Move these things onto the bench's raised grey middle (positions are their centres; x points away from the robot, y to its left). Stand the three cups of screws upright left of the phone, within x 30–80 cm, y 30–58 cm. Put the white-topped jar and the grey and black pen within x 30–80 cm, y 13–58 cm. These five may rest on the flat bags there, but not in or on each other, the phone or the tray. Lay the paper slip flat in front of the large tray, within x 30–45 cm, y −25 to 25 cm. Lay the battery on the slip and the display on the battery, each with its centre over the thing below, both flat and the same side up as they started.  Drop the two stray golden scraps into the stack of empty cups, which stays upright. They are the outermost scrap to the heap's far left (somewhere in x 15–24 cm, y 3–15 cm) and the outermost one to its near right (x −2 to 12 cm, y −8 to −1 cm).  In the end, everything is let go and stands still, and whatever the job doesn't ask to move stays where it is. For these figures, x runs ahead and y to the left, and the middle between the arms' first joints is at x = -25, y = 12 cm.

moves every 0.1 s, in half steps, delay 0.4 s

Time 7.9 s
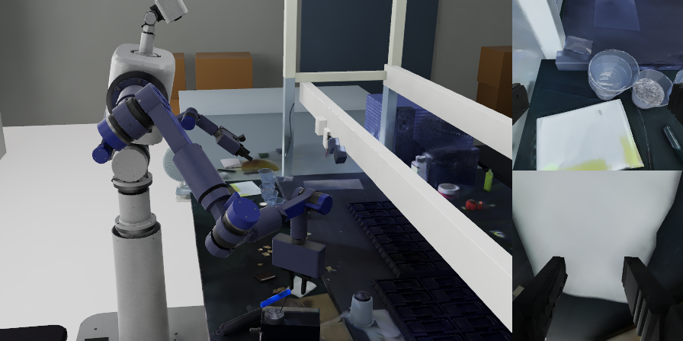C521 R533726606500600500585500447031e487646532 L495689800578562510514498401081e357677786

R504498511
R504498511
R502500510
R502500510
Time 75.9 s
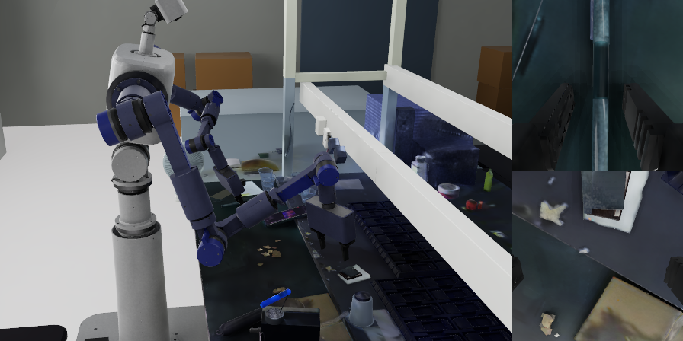C521 R559698611516598512562500422082e476675589 L486725765537591518544500410028e454642837

L500500500500500500493
L500500500500500500493
L500482500
L500464500
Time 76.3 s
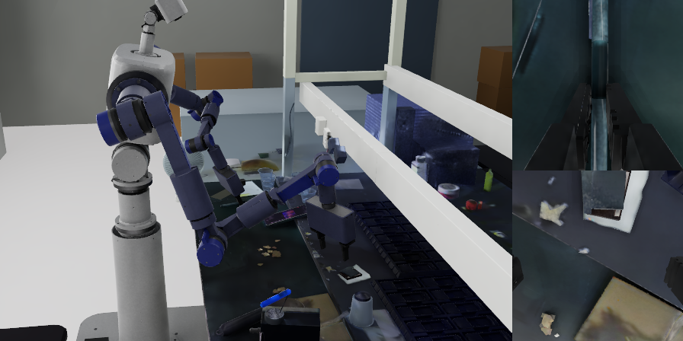C521 R559698611516598512562500422082e476675589 L486725765537591518544500410008e455641837

L533452479500506500493
L567442455500510500493
L577440447500510500493
L577440445500510500493
L577440447500510498493
L577440447500512498493
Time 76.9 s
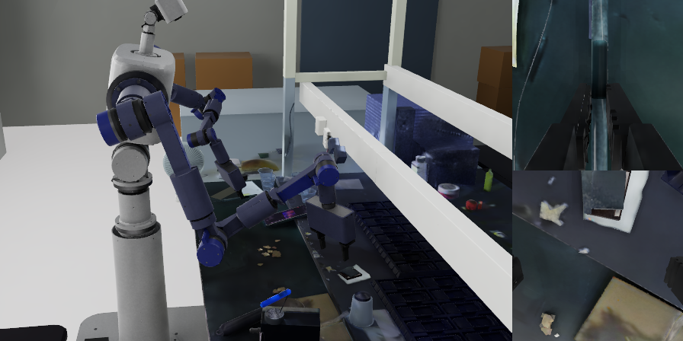C521 R559698611516598512562500422082e476675589 L490718762537591517542500409008e459638836

L575440446500512500493
L574440448498510500493
L578440449498510500493
L577440447500510500493
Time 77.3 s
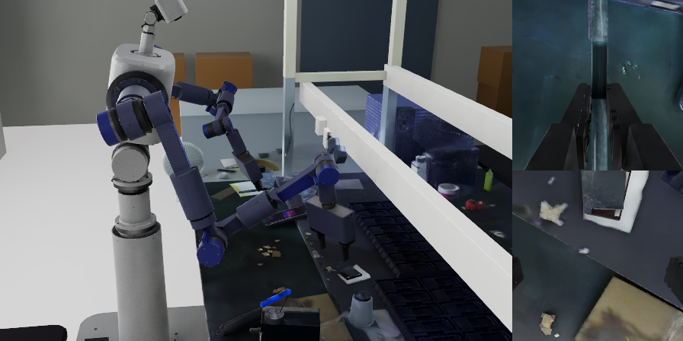C521 R559698611516598512562500422082e476675589 L506705751539591515534501406008e471630827

L543466470
L509490491
hold
hold
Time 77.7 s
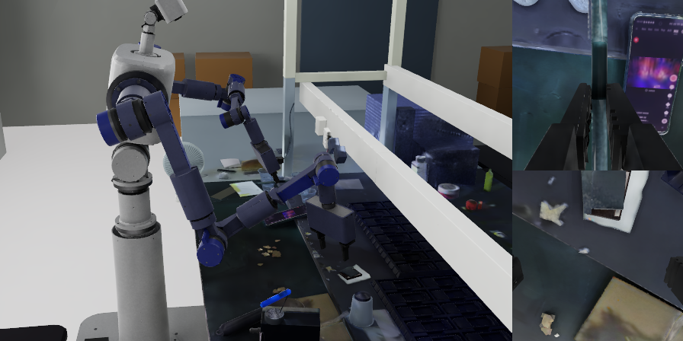C521 R559698611516598512562500422082e476675589 L525691738539591511525500403008e480620818

hold
L505506497e501502496
L520518485500502500493e505506481
L541532470502504502493e511512463
L555546456501504504493e514516445
L566554449499504504493e514520435
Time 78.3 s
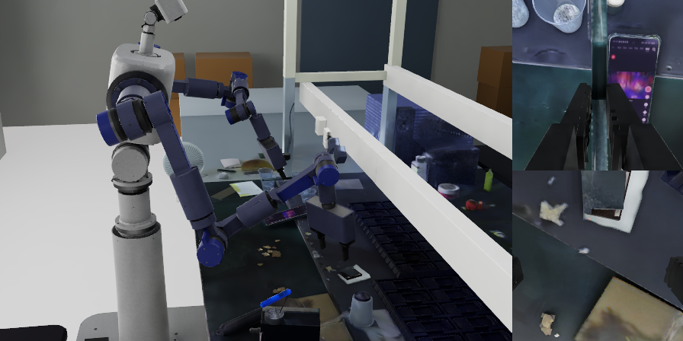C521 R559698611516598512562500422082e476675589 L527689736540591510525499403008e483618814

L573558444499506504493e513522427
L577558441500506502493e510522419
L577554445498504500493e506522418
L572546450498504498493e501520421
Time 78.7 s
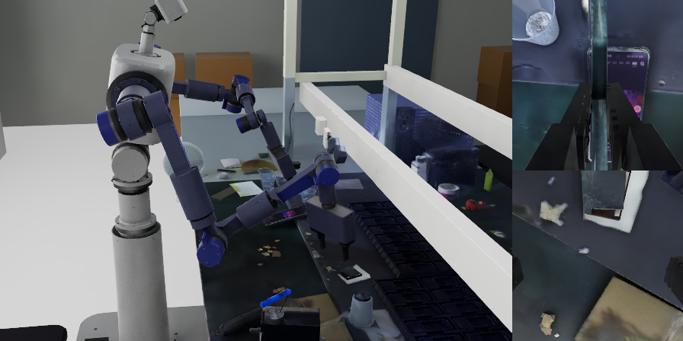C521 R559698611516598512562500422082e476675589 L539698728538592509522501402008e485621804

L563538455501506496493e499516425
L552530463501506496493e497514437
L539518471e497510453
L521510483e498506471
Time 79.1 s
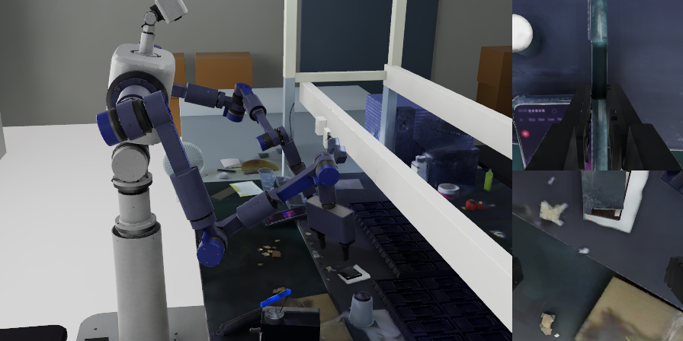C521 R559698611516598512562500422082e476675589 L556710717539592507518500402008e487625788

L509504495e499502492
hold
hold
hold
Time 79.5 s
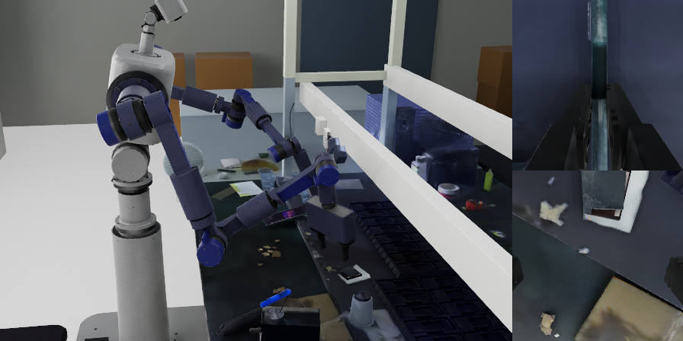C521 R559698611516598512562500422082e476675589 L564714711540591506515500401008e486627777

hold
L500510500
L500520500
L498518498
L498510498
L500504500500502498514
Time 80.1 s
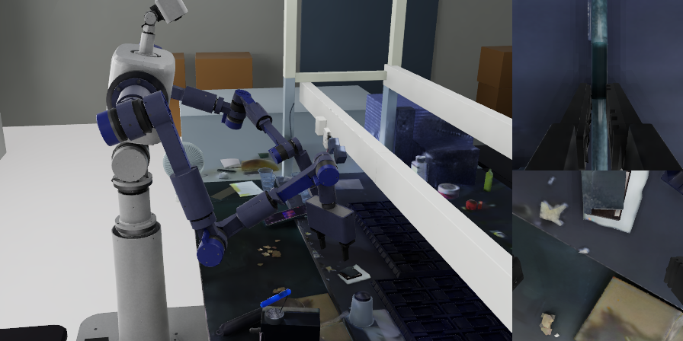C521 R559698611516598512562500422082e476675589 L565715711540591506515500401008e486628776

L500502500500502498512
L500500498498500500506
L500500500
hold
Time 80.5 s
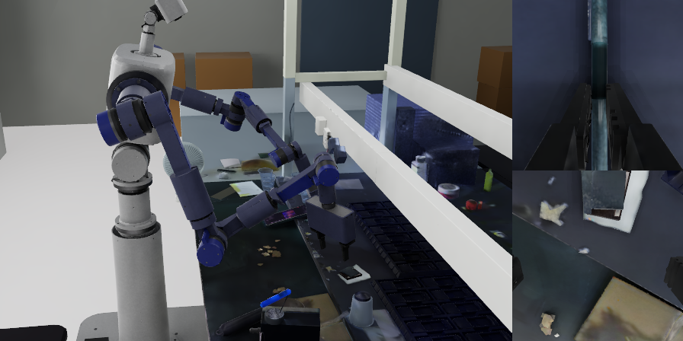C521 R559698611516598512562500422082e476675589 L564718711541591506515500401011e486629775

hold
L492482499
L484464498
L459452478500510512513
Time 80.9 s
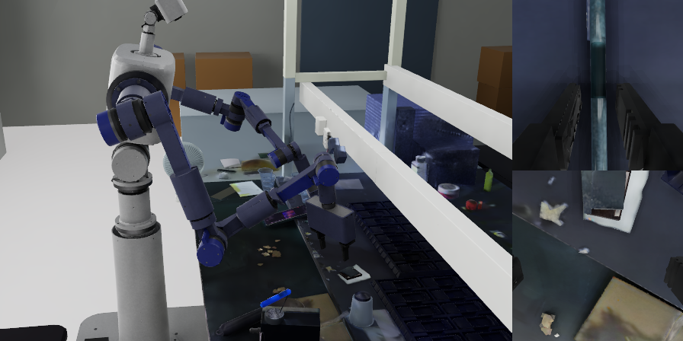C521 R559698611516598512562500422082e476675589 L564718711541591506514500401020e486629776

L435446458500522524513
L461466474500514514505
L491492495
L500500500
hold
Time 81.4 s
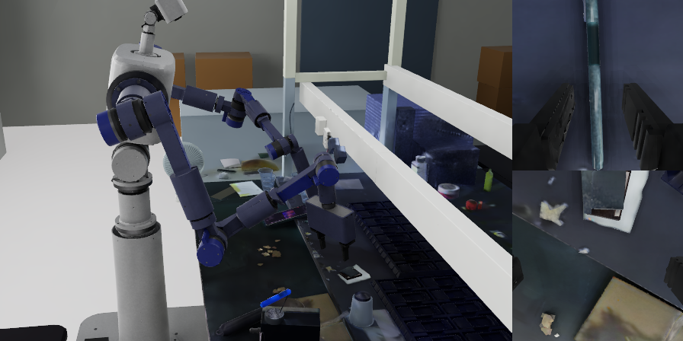C521 R559698611516598512562500422082e476675589 L555709707532595503506501400032e487626778

hold
L462522472501508510500e495510479
L372564410503528533500e483530437
L303584372501542547500e473544407
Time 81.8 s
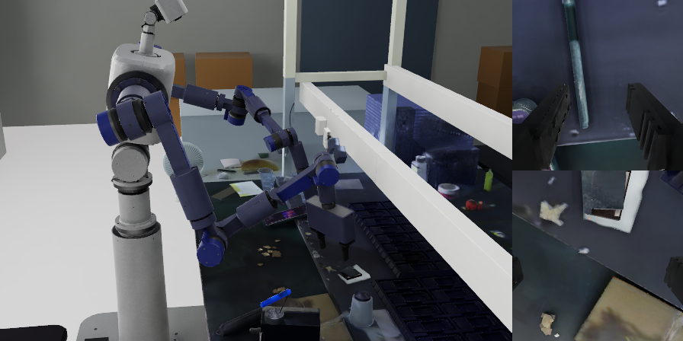C521 R559698611516598512562500422082e476675589 L554707705532595502504501400032e487624776

L330558392498534538500e475536425
L424522452499514518500e487516466
L487504490
hold
hold
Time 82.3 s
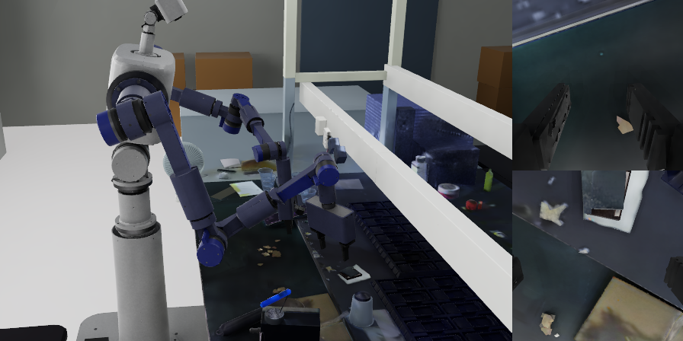C521 R559698611516598512562500422082e476675589 L522721685505600499480500402032e484630765

hold
L500502502
L498504502
L498506502
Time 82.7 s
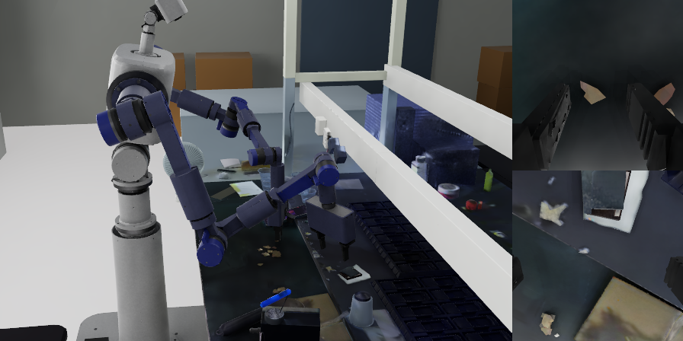C521 R559698611516598512562500422082e476675589 L521722684504600499479500402032e483631762

L496506501
L496504501
L498504502
L498506502
L498506502
L498506502
L498504502
L498504502
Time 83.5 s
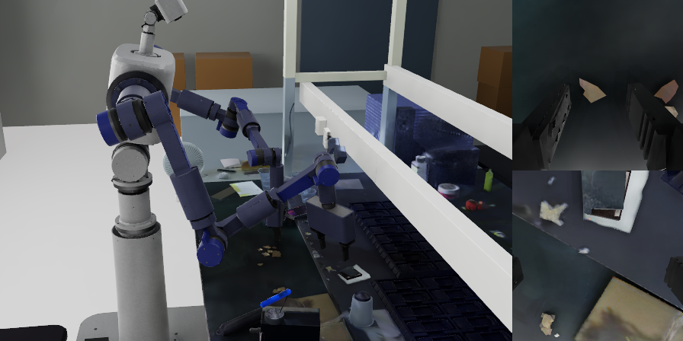C521 R559698611516598512562500422082e476675589 L520723684504600499479500402032e483632762

L498504502
L495506503
L496506501
L498504502
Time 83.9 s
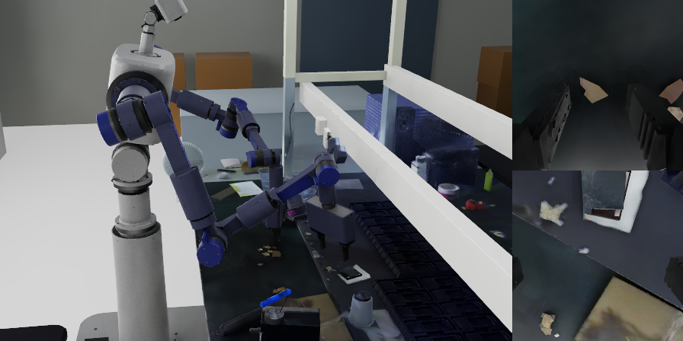C521 R559698611516598512562500422082e476675589 L520724684504600499479500402032e482632763

L500504502
L500506500
L498506500
L500504500
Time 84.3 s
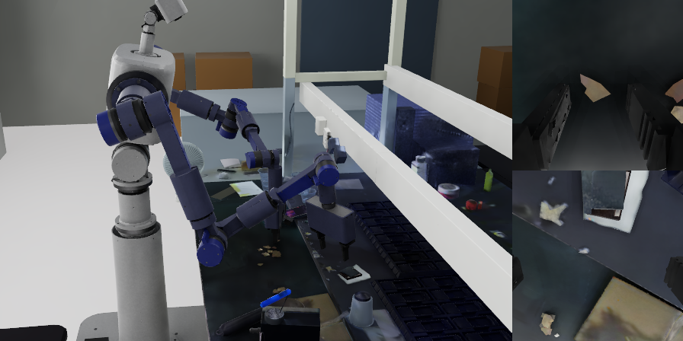C521 R559698611516598512562500422082e476675589 L519725685504600499479500402032e482633763

L500504500
L500506500
L500506500
L500500500
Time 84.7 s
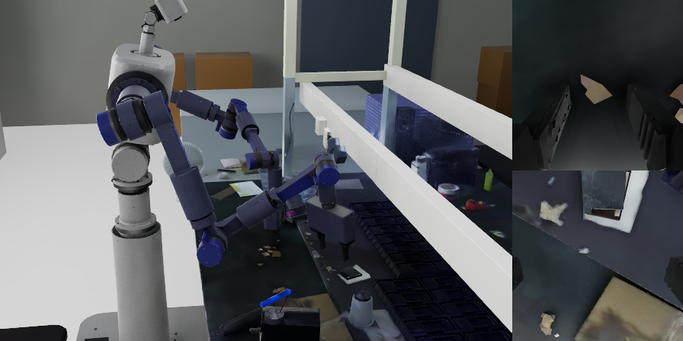C521 R559698611516598512562500422082e476675589 L519726685504600499479500402032e482633763

L500500500
L500500500
L498498502
hold
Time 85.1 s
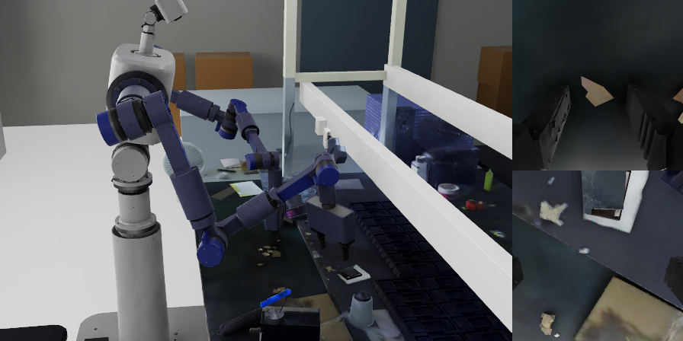C521 R559698611516598512562500422082e476675589 L519726685504600499480500402032e482634763

L500500500500500500468
L500500500500500500468
L500500500500500500481
L500500500500500500486
L500500500500500500486
L500500500500500500486
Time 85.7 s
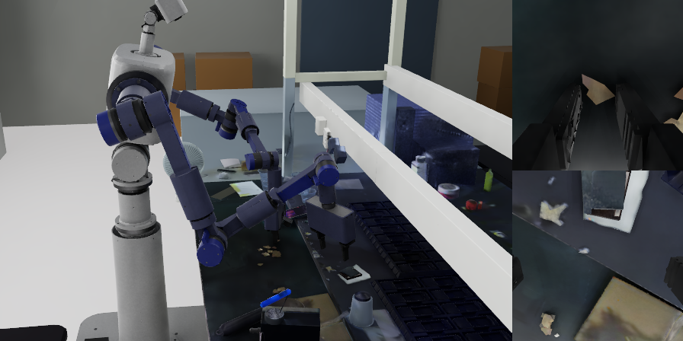C521 R559698611516598512562500422082e476675589 L519726685504600499479500402017e482634763

L500482500
L500464500
L500452538501500496490
L497444578499500494490
L498442595499500494490
L498444595499500492490
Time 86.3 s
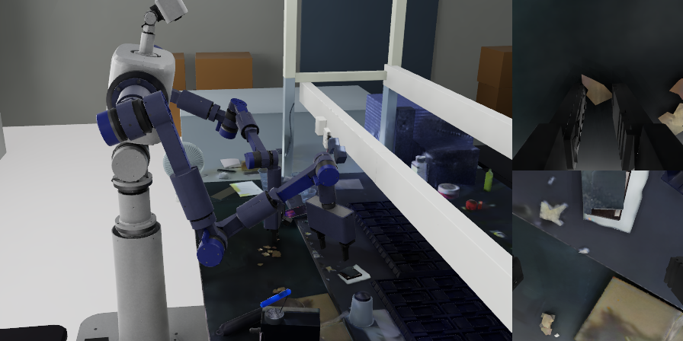C521 R559698611516598512562500422082e476675589 L518724685504600499479500402015e483633766

L500468555
L502492516
hold
hold
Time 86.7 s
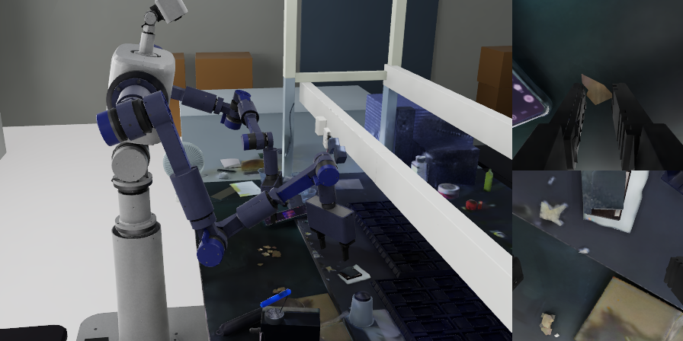C521 R559698611516598512562500422082e476675589 L517712700508600498478500402015e486629782

hold
L501500508498500502490e496508512
L501498533493500503490e483524544
L502494569489502504490e465544586
L504490608485502504490e440560619
L506490651486498502490e412566643
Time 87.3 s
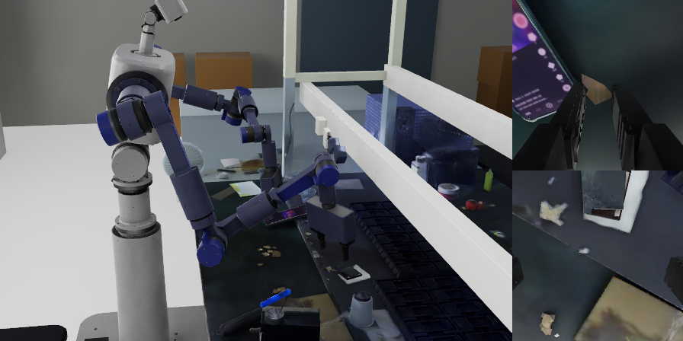C521 R559698611516598512562500422082e476675589 L517709705509600498479500402015e485628791

L501488684490498497490e387562649
L496482716495494491490e367548650
L486476730502492488490e354530640
L473472722510496487490e357514616
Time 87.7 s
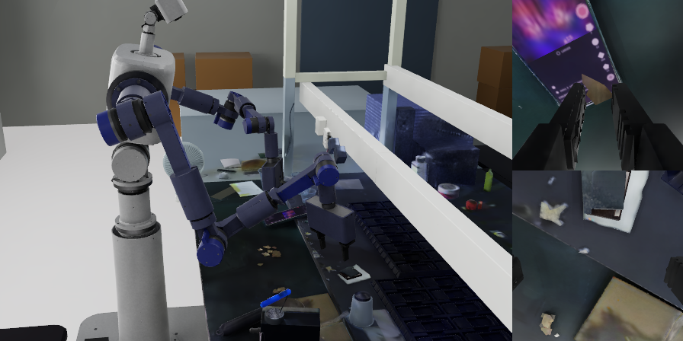C521 R559698611516598512562500422082e476675589 L518707722507599489477491403015e475637809

L468468702514494488490e373498594
L469470657514496490490e399490568
L476482595509498495490e438490539
L489494535e476496515
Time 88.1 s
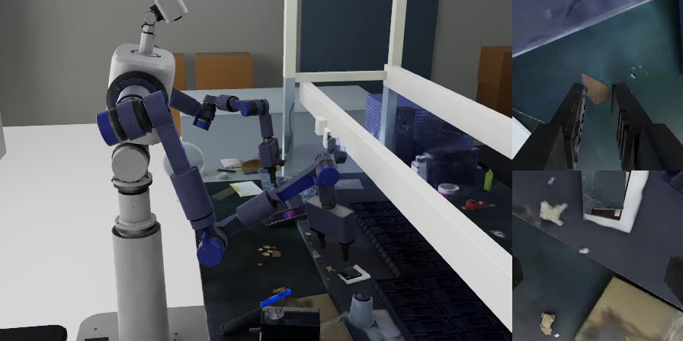C521 R559698611516598512562500422082e476675589 L516701774516598489478493403015e447645840

L497498506
hold
hold
hold
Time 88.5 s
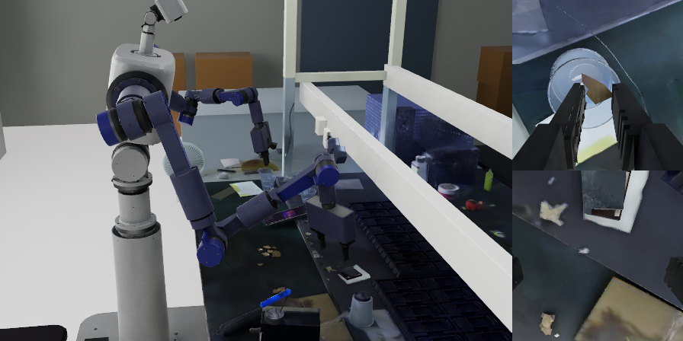C521 R559698611516598512562500422082e476675589 L512696796521598496480500402015e431645851

L500500500500500500514
L500500500500500500514
L500500500500500500508
hold
hold
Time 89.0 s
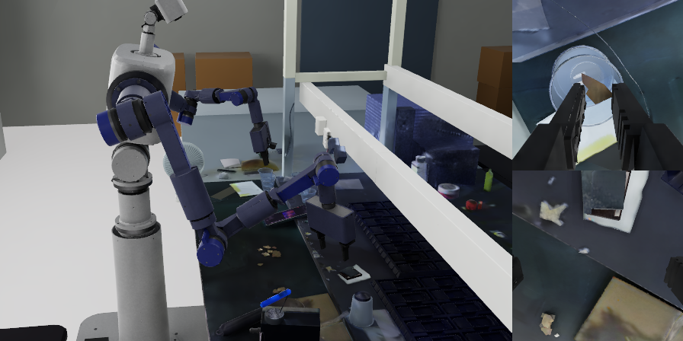C521 R559698611516598512562500422082e476675589 L512696796521598496480500402017e430645851

hold
L498490500
L496480501
L497462463500510500505
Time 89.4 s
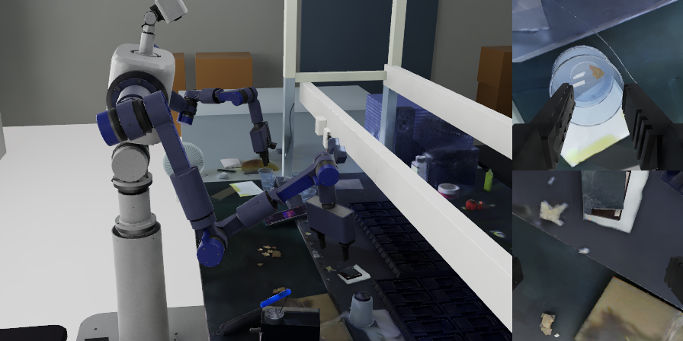C521 R559698611516598512562500422082e476675589 L512696796521598496480500402027e430645851

L500446421500520500505
L503440410500522498500
L501442409500522500500
L502466448500512500500
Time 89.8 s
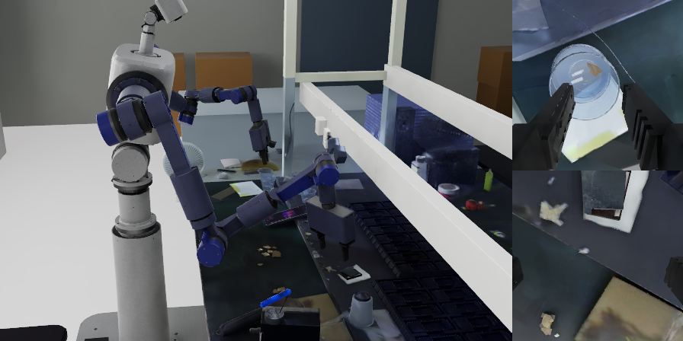C521 R559698611516598512562500422082e476675589 L511693794520598496478500402029e432644850

L502490488
hold
hold
hold
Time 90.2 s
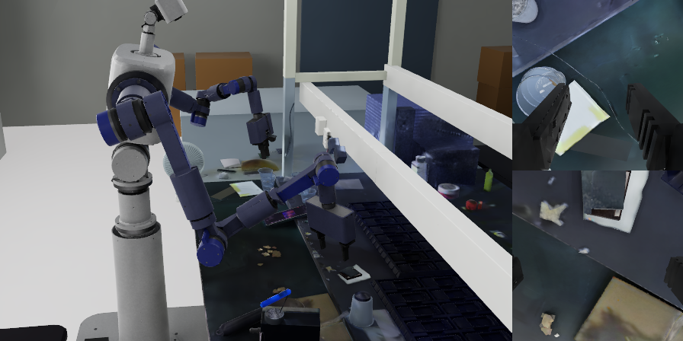C521 R559698611516598512562500422082e476675589 L511682777520598492464500407032e444644844

L504504488500500502500e507502493
L508518459495504505500e524504477
L514536417493510509500e543508458
L516552377490512513500e563510432
L513560342489514517500e576510408
L506566321491516517500e583504389
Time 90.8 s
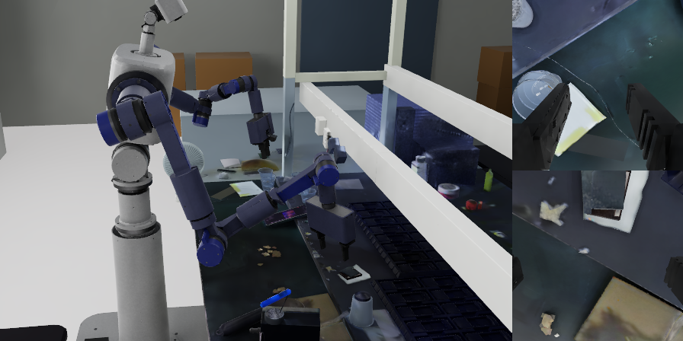C521 R559698611516598512562500422082e476675589 L511682774518598492463499407032e448644841

L497570299492518515500e584498367
L487572290496520516500e581490350
L478568291500518512500e573478333
L475560298503516505500e558468329
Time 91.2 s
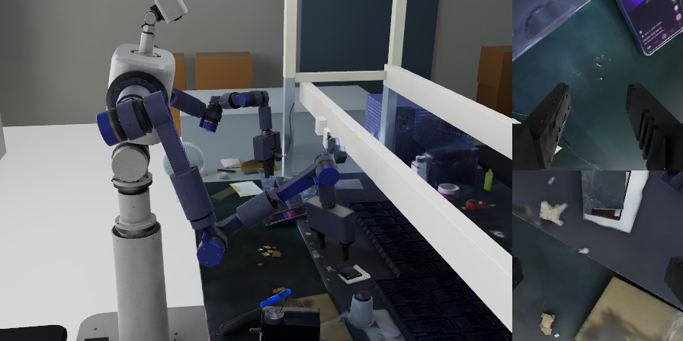C521 R559698611516598512562500422082e476675589 L514697741505598483454487412032e463645821

L474554308504516499500e540460324
L478542323505514493500e522454325
L483532342506510487500e502452333
L491520355505510482500e489450345
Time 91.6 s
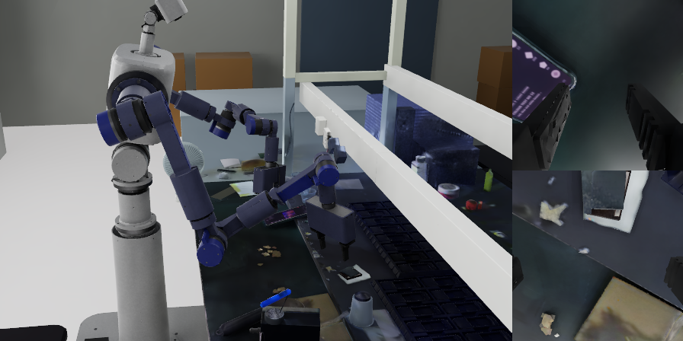C521 R559698611516598512562500422082e476675589 L510712697494598483445482419032e477641789

L502508377505508481500e476454363
L506494394501506480500e471458384
L503488410499506482500e469466410
L504488434500504486500e473476433
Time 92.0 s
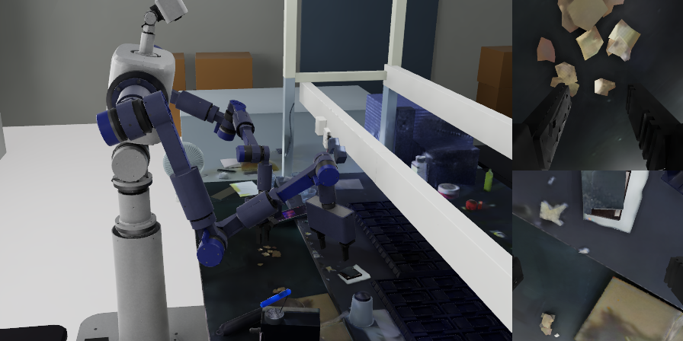C521 R559698611516598512562500422082e476675589 L507720666499599487438489422032e481633758

L504490462499502492500e483486461
L498494484e494494487
hold
hold
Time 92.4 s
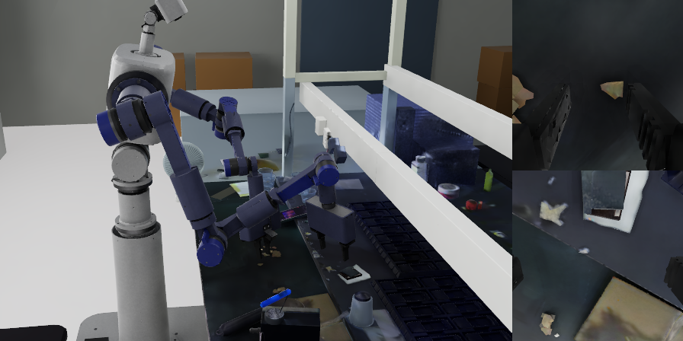C521 R559698611516598512562500422082e476675589 L508719645512598487434499425032e476625736

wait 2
L500502502
L499506504
L499506504
L498506502502500502500
L498506502
L499506504
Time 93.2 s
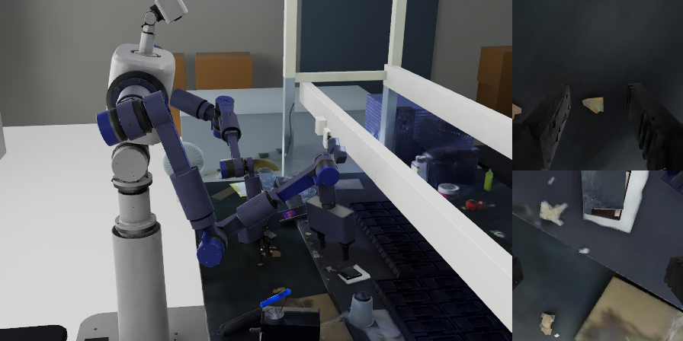C521 R559698611516598512562500422082e476675589 L508718642515598487433500426032e474624732

L495506503
L498506502
L498506502502500502500
L497506504
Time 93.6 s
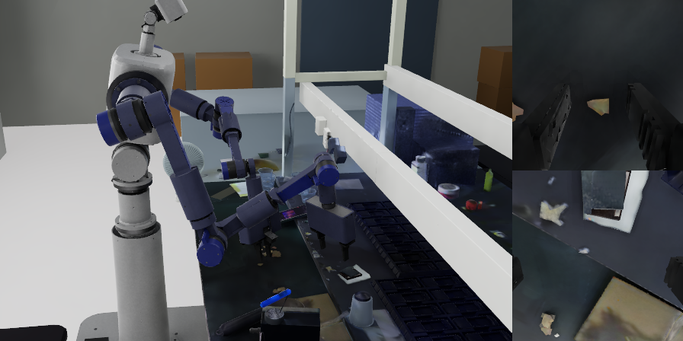C521 R559698611516598512562500422082e476675589 L508719642514598487433500425032e473624731

L498506502
L498506502
L497506504
L497506504e494514499
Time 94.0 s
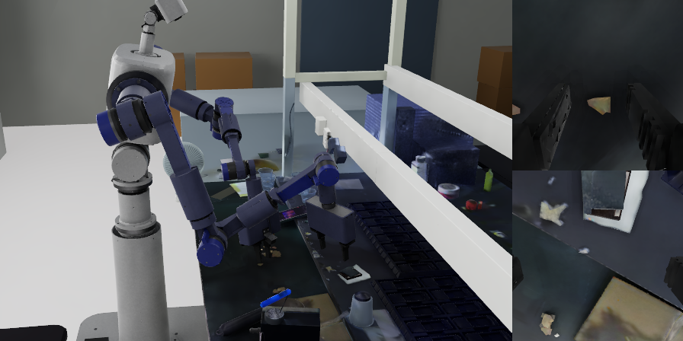C521 R559698611516598512562500422082e476675589 L508721643513598488434500425032e473625731

L497506504502500502500e490516497
L497506504
L498506502
L496506501
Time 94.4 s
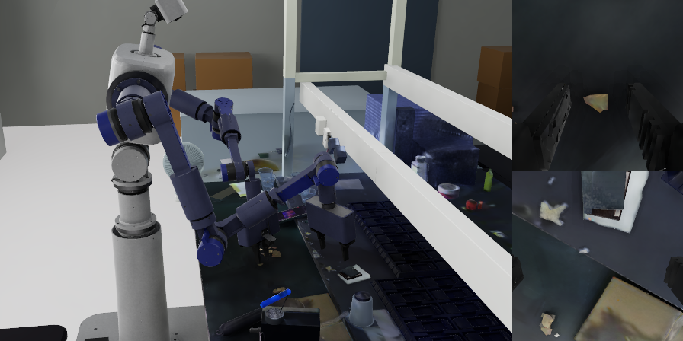C521 R559698611516598512562500422082e476675589 L507722643513598488433500426032e473626731

L498506502
L498506502502500500500
L498506502
L498506502
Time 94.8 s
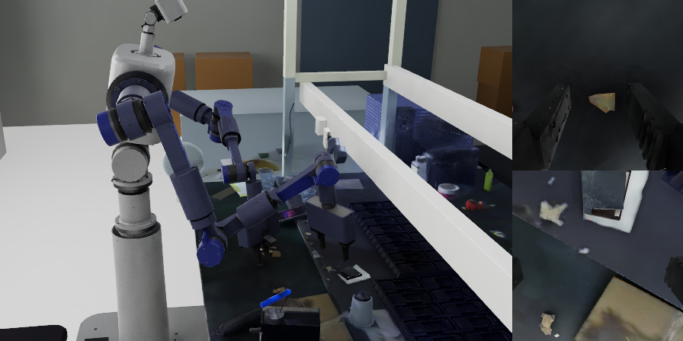C521 R559698611516598512562500422082e476675589 L507723644512599489434500425032e472627731

L497506504502500502500
L497504504
L500504502
L498506500
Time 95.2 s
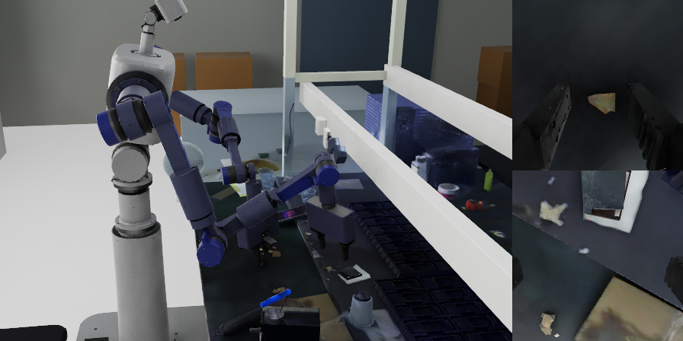C521 R559698611516598512562500422082e476675589 L507724644512599490434500425032e471628731

L498506500
L498506500
L500506500
L500506500
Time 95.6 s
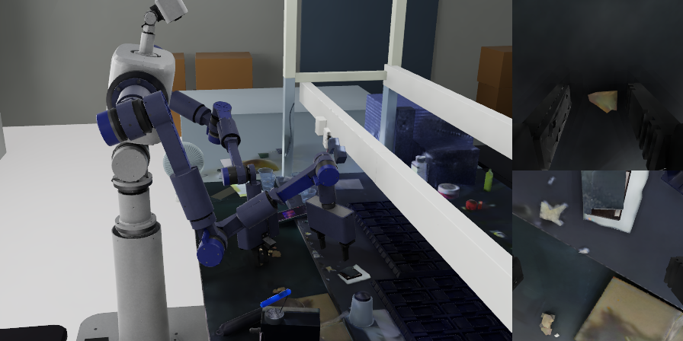C521 R559698611516598512562500422082e476675589 L507725645511599491434500425032e471628731

L500500500
L500500500
L500500500
L500498502
